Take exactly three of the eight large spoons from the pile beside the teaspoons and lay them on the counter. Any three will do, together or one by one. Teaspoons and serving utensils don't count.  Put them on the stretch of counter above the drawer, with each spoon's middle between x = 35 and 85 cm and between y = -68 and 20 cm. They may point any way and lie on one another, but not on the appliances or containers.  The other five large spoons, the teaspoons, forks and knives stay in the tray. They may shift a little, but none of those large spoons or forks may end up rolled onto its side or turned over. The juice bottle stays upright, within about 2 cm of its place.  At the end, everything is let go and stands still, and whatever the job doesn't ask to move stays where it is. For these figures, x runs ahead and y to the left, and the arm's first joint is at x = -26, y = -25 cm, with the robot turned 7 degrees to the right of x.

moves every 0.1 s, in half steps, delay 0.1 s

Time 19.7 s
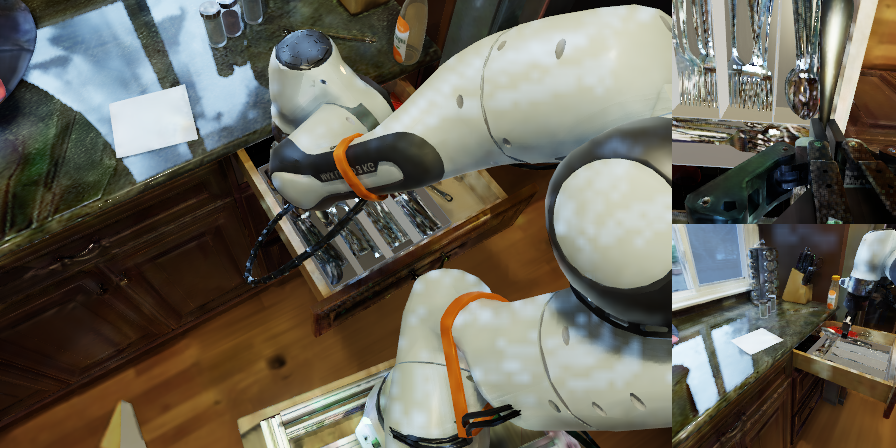C563 R485690371492599510416499445006e557566289

R445448603498496496493
R437454629498494492493
R438478641498494490493
R455488617500494486493e332488544
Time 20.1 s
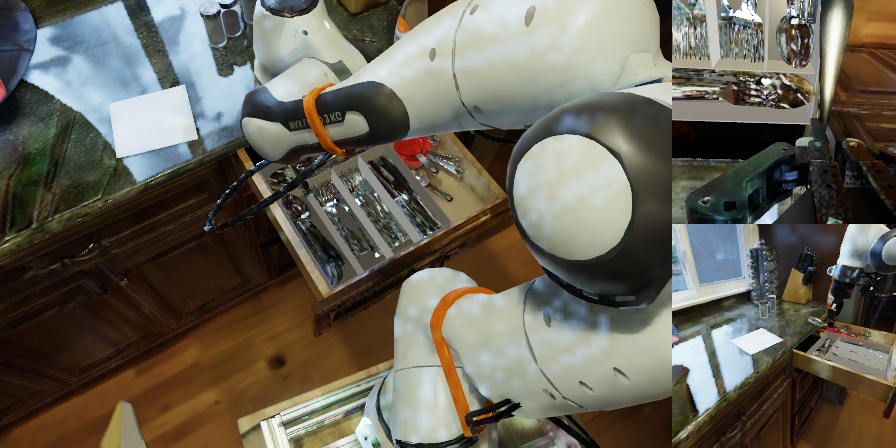C563 R476683384487599507416493445006e549566294

R469486602506494484493e382500541
R481488582506496484493
R489498562500496488493
R481504578496498490493
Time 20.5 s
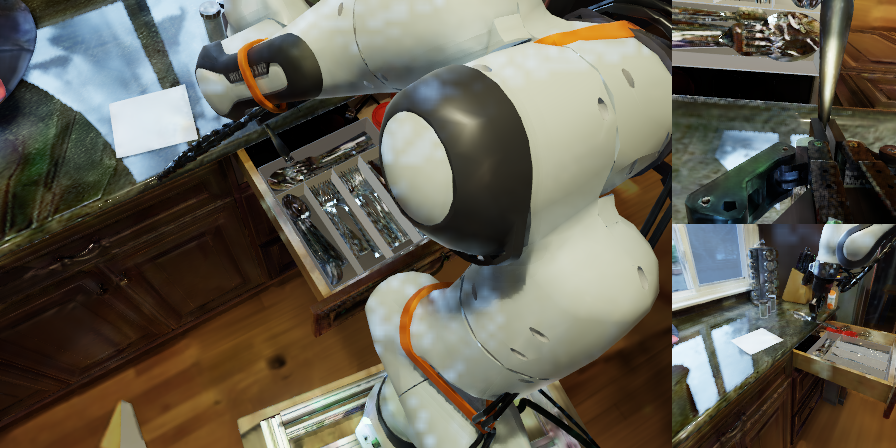C563 R468681400491599512417499444006e535567303

R491510562494498492493
R471518584490500494493
R461534600488500496493
R447546623488500496493
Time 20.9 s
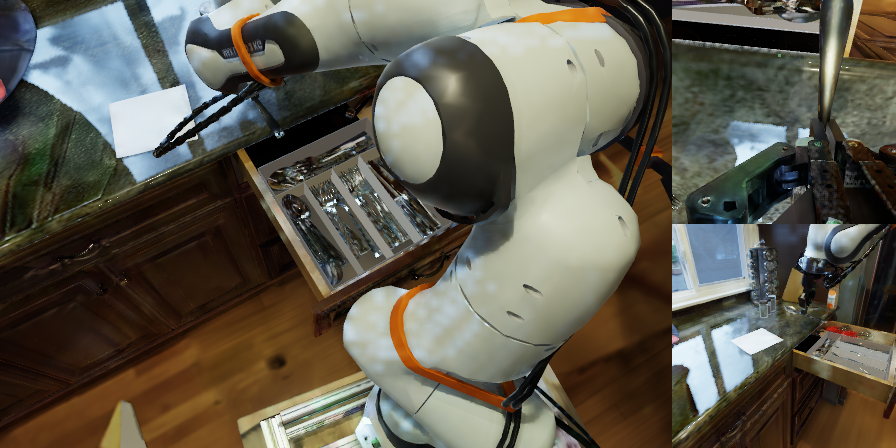C563 R463677412492599515417502444006e535572313

R449572611486500496493
R459594594484500494493e474614634
R479602560486500492493e471592600
R494600536488500490493
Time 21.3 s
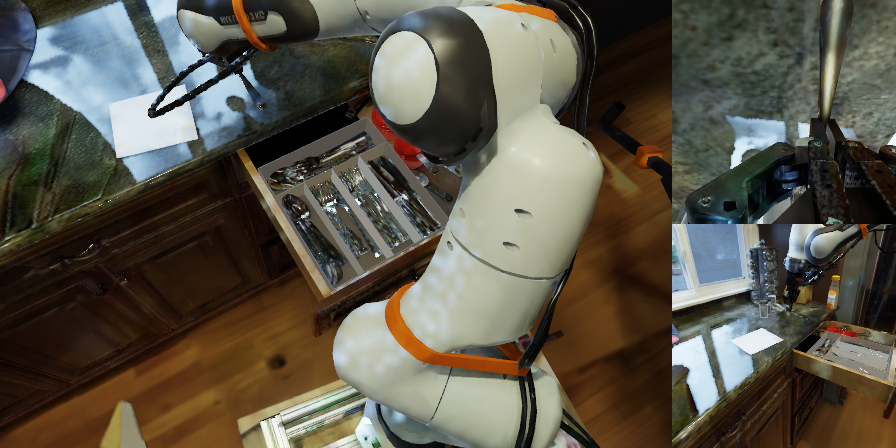C563 R453683429489599513417498444006e534584330

R506586512490500490493
R516574500490500488493
R520566492492500488493
R522562490494498486493
